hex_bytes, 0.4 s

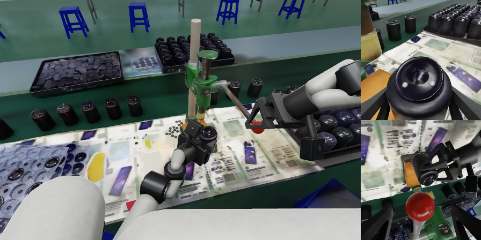R 195 323 301, -42 87 28, -89 -33 -31, 68. L 89 476 381, 68 19 71, 73 -2 -69, 63. Base. Camera 583, 0 72 70, 100 0 0

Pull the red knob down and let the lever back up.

7FB8038307FF7FF7F94F082D7AAA238257FB8126BE800800800
